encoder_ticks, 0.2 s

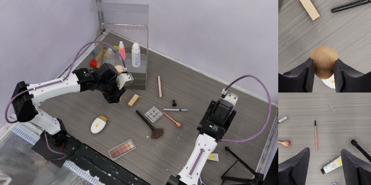R joints -2 76 71 -35 0 0, 372 -309 227, 77 -1 -64, -1 -100 1, 51. L joints -30 75 64 -43 3 4, 275 138 166, 48 -35 -81, -58 -82 1, 28. Camera -231 -288 1215, 47 28 -84, 51 -86 0
2031,2914,2858,1648,2049,2046,51,1705,2906,2781,1560,2086,2096,28

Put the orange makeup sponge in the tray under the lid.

2031,2914,2858,1648,2049,2046,52,1714,2911,2821,1582,1964,1958,17
